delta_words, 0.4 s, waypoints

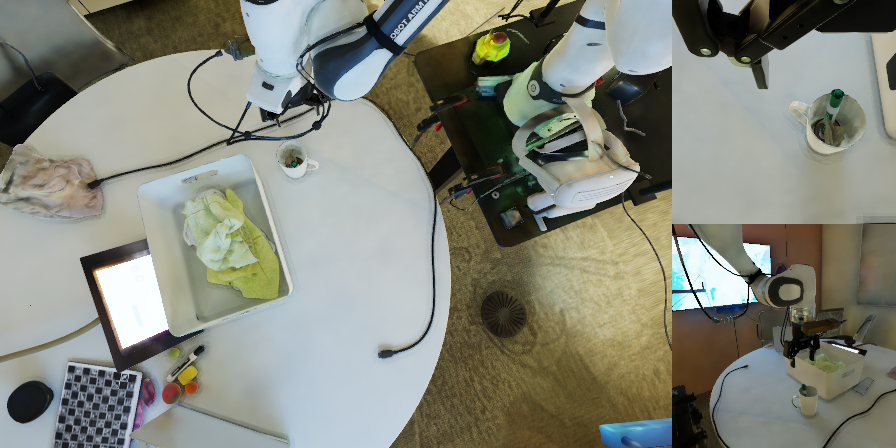R -85 695 378, 1 100 0, -95 1 -32, 88. Camera 949, 0 98 19, 100 0 0

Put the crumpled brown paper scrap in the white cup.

done
